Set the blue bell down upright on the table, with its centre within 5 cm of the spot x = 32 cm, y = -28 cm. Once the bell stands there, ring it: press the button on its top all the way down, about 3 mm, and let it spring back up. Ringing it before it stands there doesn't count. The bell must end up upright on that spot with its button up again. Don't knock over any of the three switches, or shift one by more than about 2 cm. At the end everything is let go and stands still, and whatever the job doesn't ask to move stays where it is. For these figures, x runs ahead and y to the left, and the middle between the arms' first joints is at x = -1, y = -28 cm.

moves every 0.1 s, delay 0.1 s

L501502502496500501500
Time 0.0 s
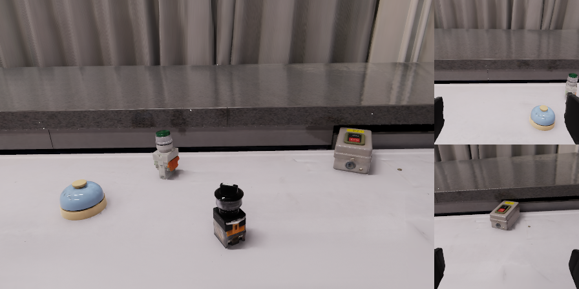C522 R566520296498518598599510500100 L424513294498511599600501502100

L501504503493501502500
L503506507486502504500
L504504509482503504500
L506504512480504506500
L507504513480505506500
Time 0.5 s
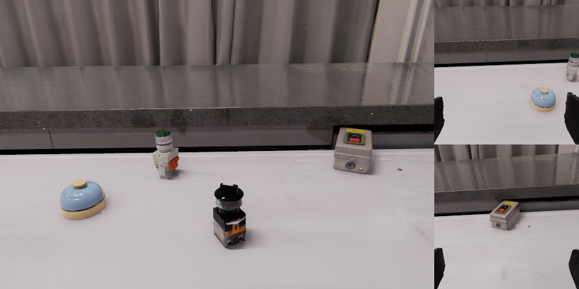C522 R566520296498518598599510500100 L424516296499527596600505500100

L507505515480506506500
L508505516480506506500
L509505519480508507500
L509505520480509507500
L511506522480510506500
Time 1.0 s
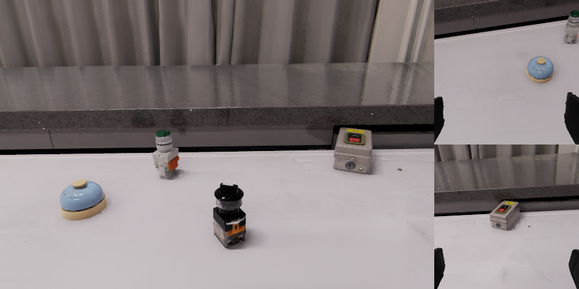C522 R566520296498518598599510500100 L427519302502555584599513490100

L512507524480511505500
L514509526481512504500
L516511526481512504500
L517513528481512504500
L520514528482513504500
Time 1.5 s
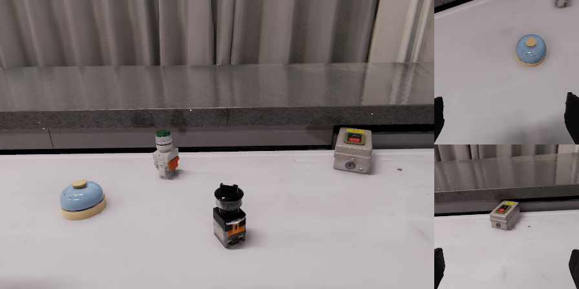C522 R566520296498518598599510500100 L431524314507577563594516471100

L520516528483515504500
L521518527483516503500
L517512517488513502500
L519512515489512500500
L521513516489513499500
